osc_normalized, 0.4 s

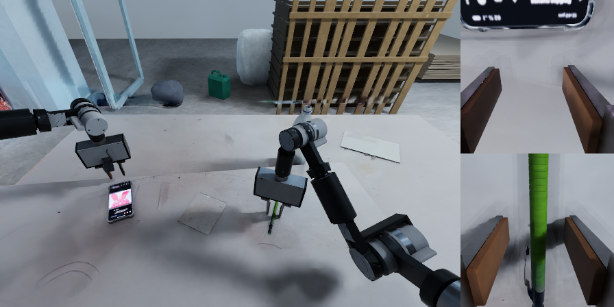R 566 -146 14, 0 0 -100, -34 -94 0, 33. L 719 425 40, 12 4 -99, -37 93 0, 38. Base. Head 0 39. Camera 128 0 621, 77 0 -63, 0 -100 0

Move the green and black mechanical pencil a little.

[0.000, 0.000, 0.000, 0.000, 0.000, 0.000, 0.48, 0.000, 0.000, 0.000, 0.000, 0.000, 0.000, -0.03, 0.000, 0.000, 0.000, 0.000, 0.000]
